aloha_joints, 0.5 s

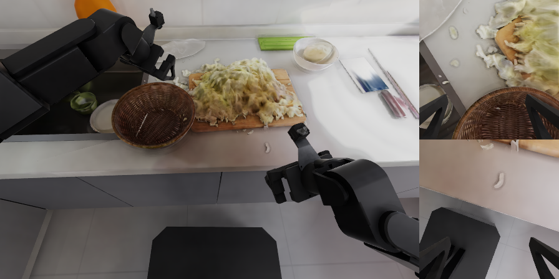R joints -7 40 53 -136 -16 -44 84, 369 -159 62, 41 15 -90, 35 -94 0, 99. L joints 56 -37 -62 87 62 12 -68, 658 176 118, 38 -22 -90, -50 -86 0, 99. Torso joints 67. Base. Camera 219 25 483, 50 0 -87, 1 -100 0
[0.978, -0.645, -1.078, 1.524, 1.084, 0.217, -1.192, 0.99, -0.124, 0.702, 0.925, -2.373, -0.282, -0.774, 1.458, 0.99, 0.067, 0.000, 0.000, 0.000]

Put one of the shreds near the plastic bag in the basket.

[0.978, -0.645, -1.078, 1.524, 1.083, 0.217, -1.192, 0.99, -0.124, 0.702, 0.924, -2.373, -0.282, -0.774, 1.458, 0.99, 0.067, 0.024, 0.005, 0.000]
